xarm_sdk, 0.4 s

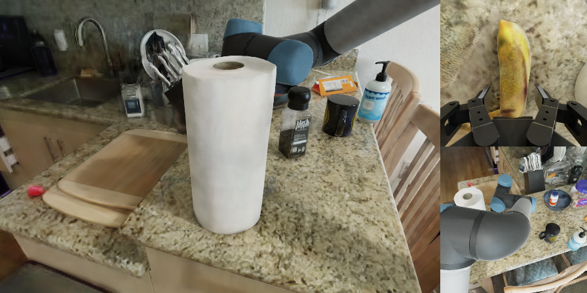R 658 356 23, -1 23 -97, -91 39 10, 59. Camera 156 602 384, 76 -38 -52, -46 -89 -2
arm.set_servo_cartesian([658.2, 356.3, 23.1, 173.9, 11.8, -114.7])
arm.set_gripper_position(591)

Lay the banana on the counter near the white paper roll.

arm.set_servo_cartesian([658.3, 356.4, 23.2, 173.9, 11.8, -114.7])
arm.set_gripper_position(272)
